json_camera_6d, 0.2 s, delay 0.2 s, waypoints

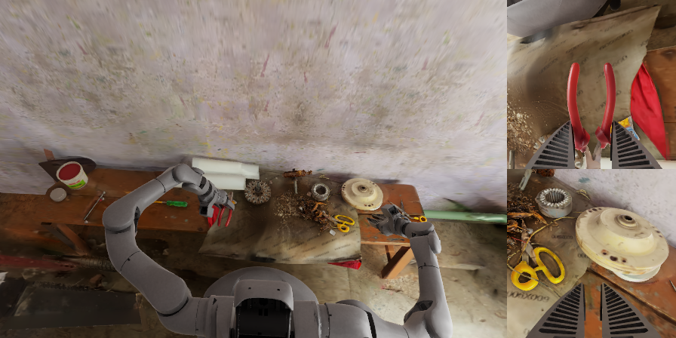R 563 234 1420, -21 -2 98, 87 -47 17, 23. L -127 180 1413, 30 41 86, -93 -7 36, 54. Camera 1377, 0 -57 -82
{"right": {"position": [0.563, 0.234, 1.420], "rotation": [-0.456, -0.883, -0.113, 0.866, -0.469, 0.174], "gripper": 0.023}, "left": {"position": [-0.127, 0.180, 1.413], "rotation": [-0.208, 0.911, -0.356, -0.930, -0.072, 0.361], "gripper": 0.054}}

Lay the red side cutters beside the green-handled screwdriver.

{"right": {"position": [0.509, 0.236, 1.426], "rotation": [-0.569, -0.789, -0.232, 0.715, -0.614, 0.334], "gripper": 0.023}, "left": {"position": [-0.237, 0.192, 1.429], "rotation": [0.311, 0.796, -0.519, -0.933, 0.361, -0.005], "gripper": 0.014}}
